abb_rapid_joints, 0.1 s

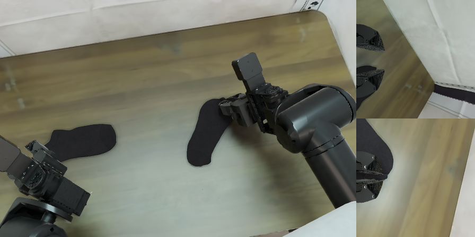R joints -21 -12 19 -92 -15 67 3, 548 -131 14, 54 21 -82, 36 -93 0, 10. L joints 6 23 -6 -116 62 22 72, 455 367 102, 57 51 -64, 72 -69 9, 33. Camera 156 65 880, 39 -7 -92, -17 -99 0
T_ROB_R: MoveAbsJ [-21.0,-12.0,19.5,-92.5,-15.1,67.0,3.4], vmax, fine, tool0;
T_ROB_R: g_MoveTo 9.5;
T_ROB_L: MoveAbsJ [6.1,22.7,-6.0,-116.0,62.3,21.8,72.1], vmax, fine, tool0;
T_ROB_L: g_MoveTo 33.3;

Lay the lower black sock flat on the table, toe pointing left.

T_ROB_R: MoveAbsJ [-21.1,-12.4,19.8,-92.5,-15.4,67.3,3.0], vmax, fine, tool0;
T_ROB_R: g_MoveTo 0.0;
T_ROB_L: MoveAbsJ [6.9,23.1,-5.8,-117.1,62.0,21.7,72.4], vmax, fine, tool0;
T_ROB_L: g_MoveTo 34.0;
